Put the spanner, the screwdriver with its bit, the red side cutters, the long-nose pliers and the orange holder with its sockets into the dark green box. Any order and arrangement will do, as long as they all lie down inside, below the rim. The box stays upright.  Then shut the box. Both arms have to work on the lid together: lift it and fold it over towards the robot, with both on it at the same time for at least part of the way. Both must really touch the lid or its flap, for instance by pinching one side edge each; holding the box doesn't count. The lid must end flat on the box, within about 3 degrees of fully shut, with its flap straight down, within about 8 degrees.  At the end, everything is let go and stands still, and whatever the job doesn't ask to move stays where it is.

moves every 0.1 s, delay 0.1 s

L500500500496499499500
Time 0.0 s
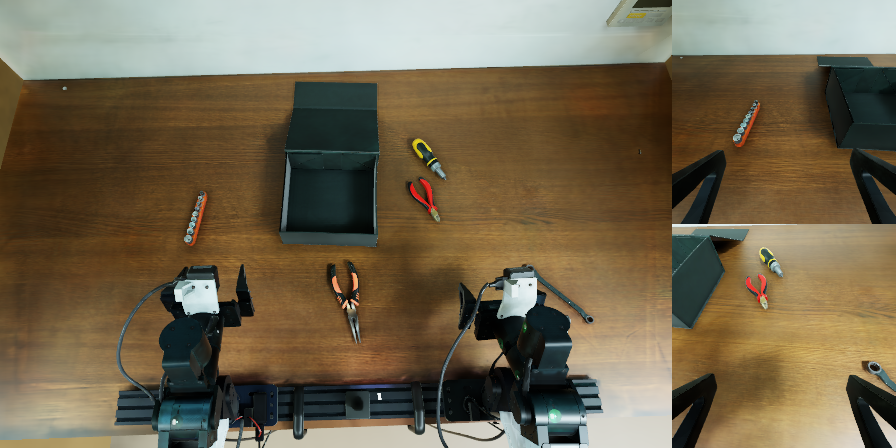C569 R564701297491556582600505508097 L443691304494536593600501506098

L500501500492499499500
L501499499486498498500
L502490500484497497500
L511487500484495497500
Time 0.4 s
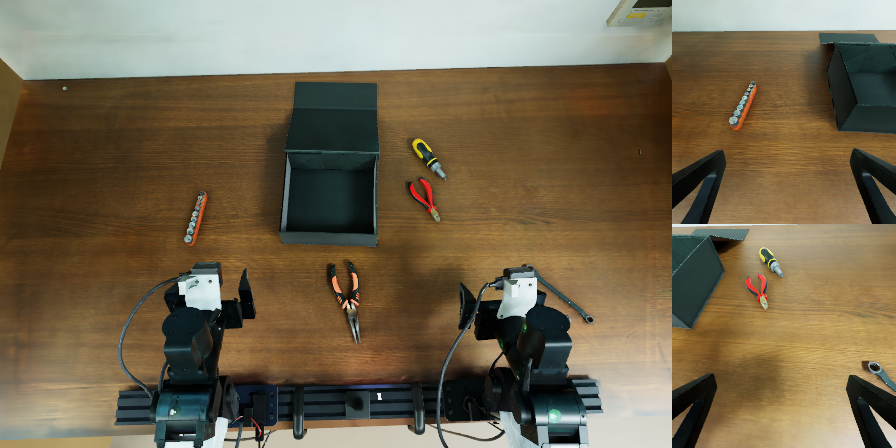C569 R564701297491556582600505508097 L443695303495550587600500505098

L519491499483494497500
L526494498486492497493
L527494500490488497493
L529493501493487497500
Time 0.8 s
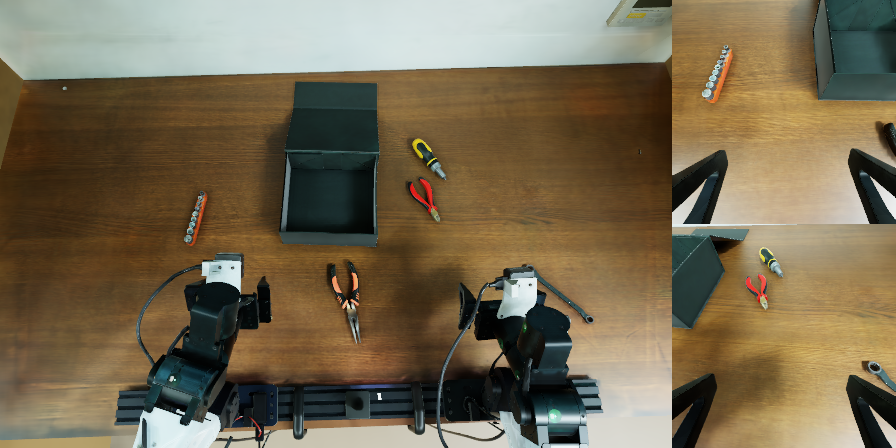C569 R564701297491556582600505508097 L454699299499571571600501501093

L530493502494485496495
L532493503494485496495
L536495504494486495500
L525492506499488494500
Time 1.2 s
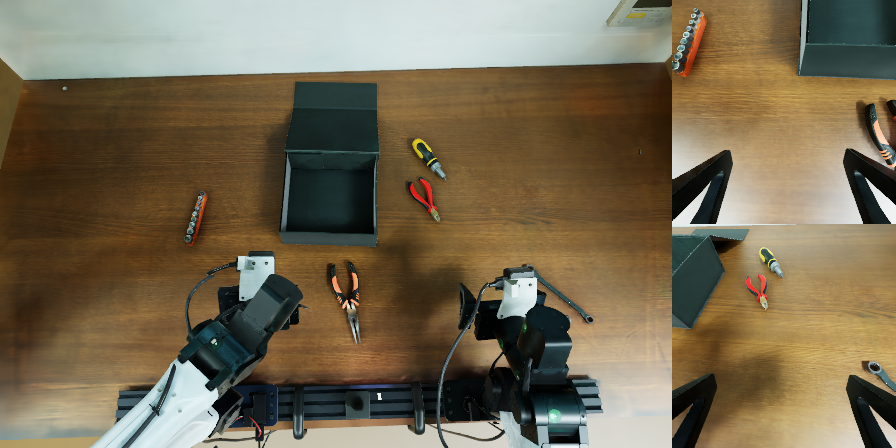C569 R564701297491556582600505508097 L465702296494582558600503505087

L528493504498490494494
L534495502496492495494
L544498502493493495500
L532498502496493495500
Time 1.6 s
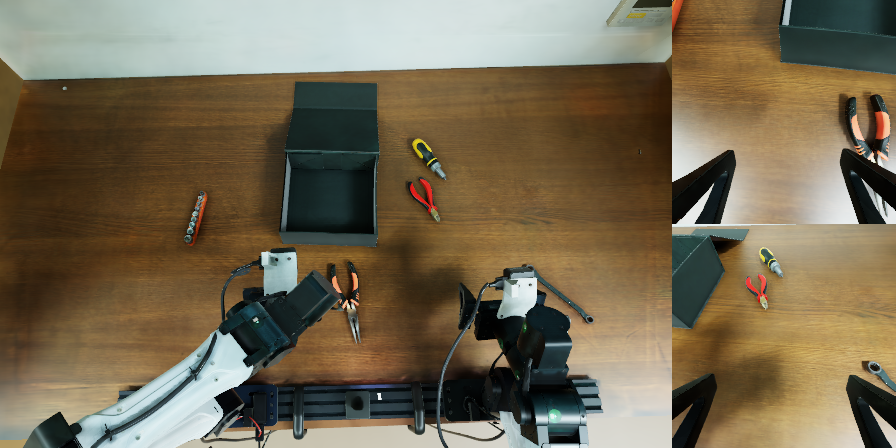C569 R564701297491556582600505508097 L474704295491587549599504511082

L534498500495493493495
L540499499493494494495
L545502498490495494500
L536501498493496495500
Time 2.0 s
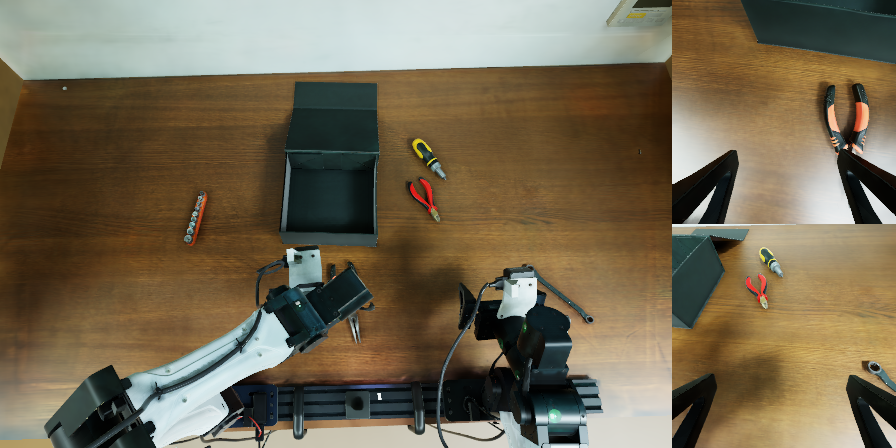C569 R564701297491556582600505508097 L484707294490591540599504515078

L532500497494496495495
L530500498494497495495
L529500499494497495500
L525500499495497496500
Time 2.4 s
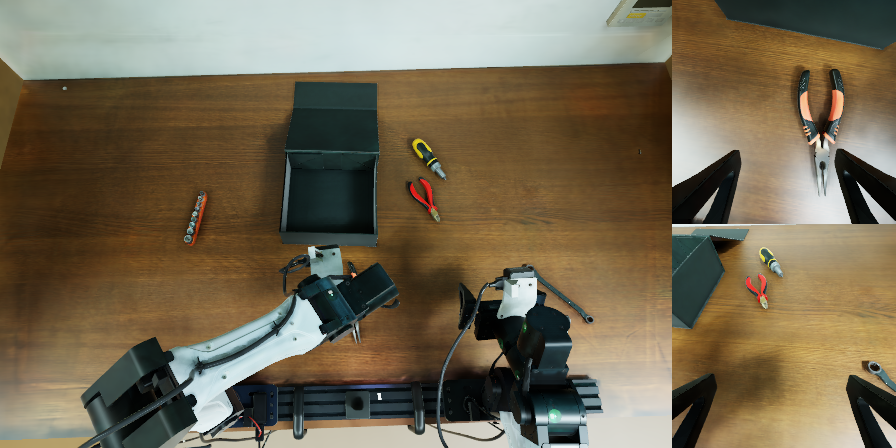C569 R564701297491556582600505508097 L492709293492594532598502518074

L523499499496498497500
L520498499497498497500
L519498500498499497500
L518498500498499497500
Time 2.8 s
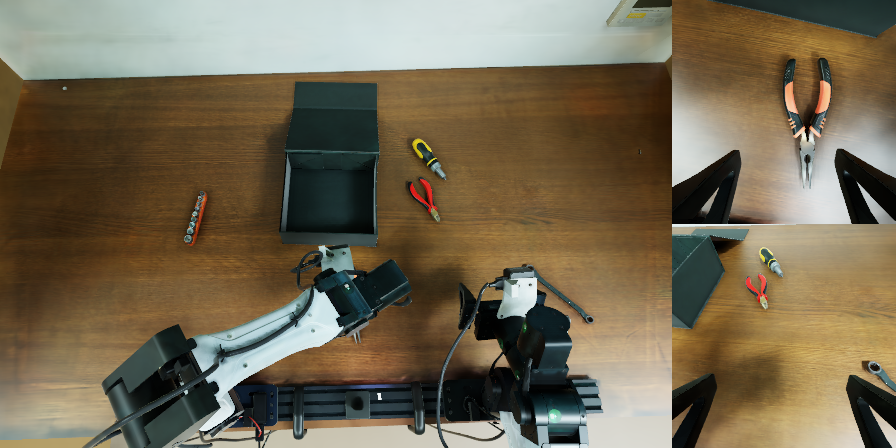C569 R564701297491556582600505508097 L497710292492596527598502519074

L517498500498499498500
L517498500498499498500
L515497501
L512496501
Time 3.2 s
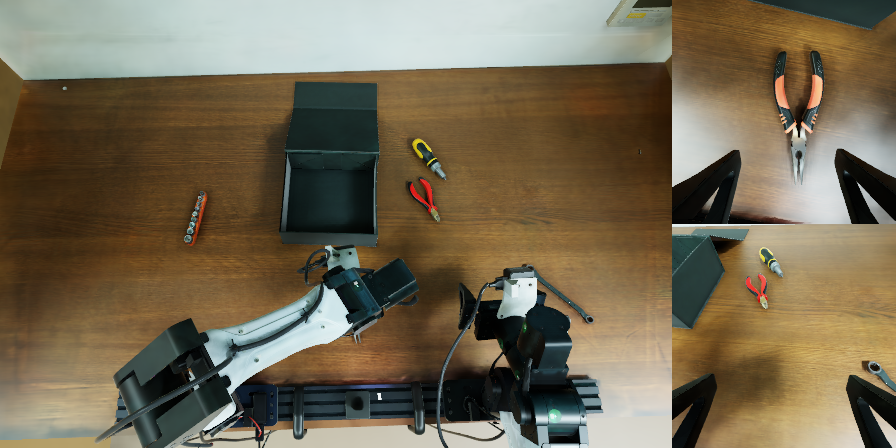C569 R564701297491556582600505508097 L500711291493597524598502520074

L510496502
L509496502
L509496502
L509496502
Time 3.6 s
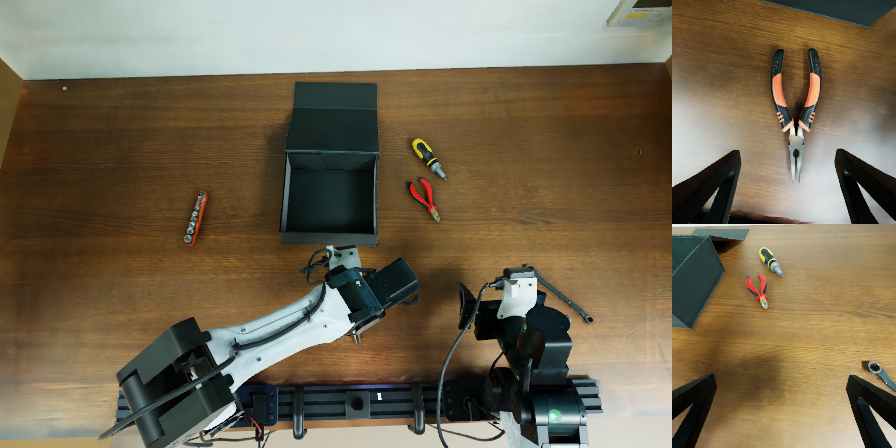C569 R564701297491556582600505508097 L501710291493597524598502520074

L507497502
L503498501
hold
hold
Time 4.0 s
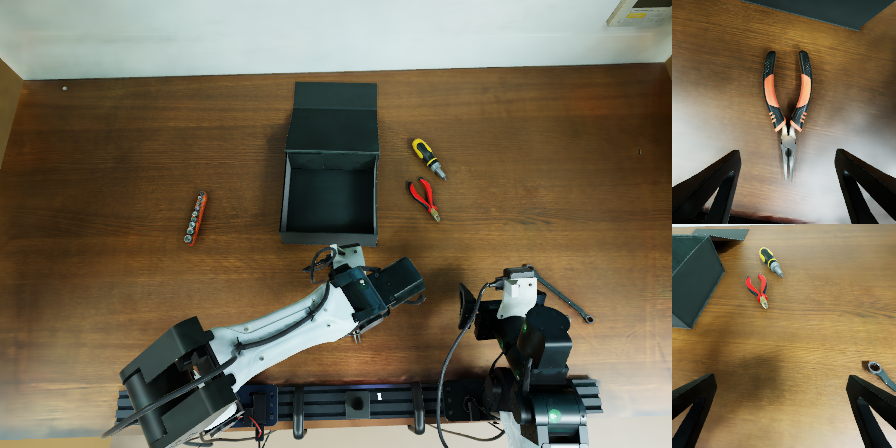C569 R564701297491556582600505508097 L502710292494597524598501520074

hold
L498514504
L496525507
L492526505
L486529499498501504500
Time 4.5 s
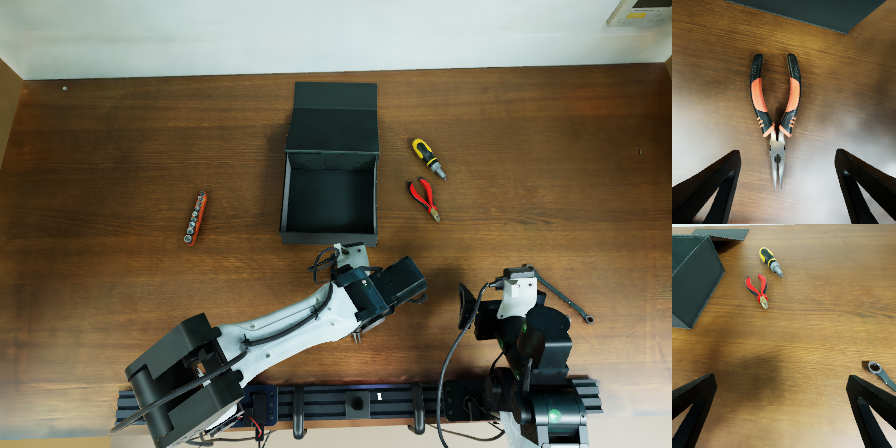C569 R564701297491556582600505508097 L505712293497597526598498521074

L488528500498501503500
L488528499498501503500
L487526498498501504500
L487522498498501504500
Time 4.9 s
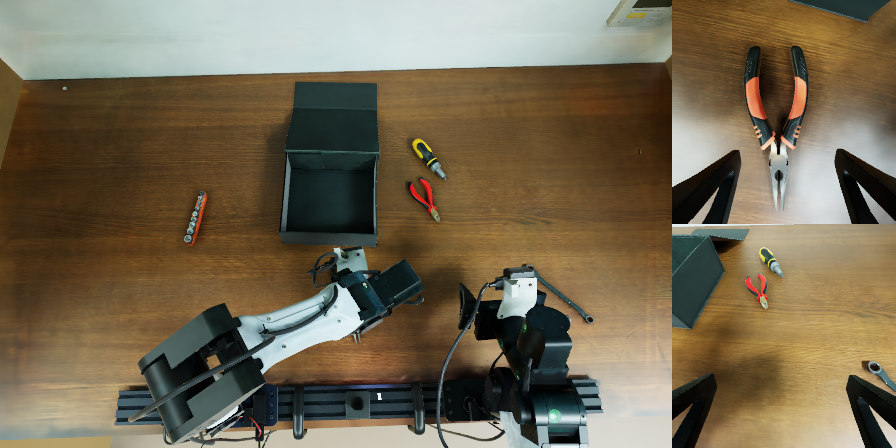C569 R564701297491556582600505508097 L505720294497597525598498521074

L488519499498501503500
L488514499499501503500
L488513499499500503500
L489514500499500503500
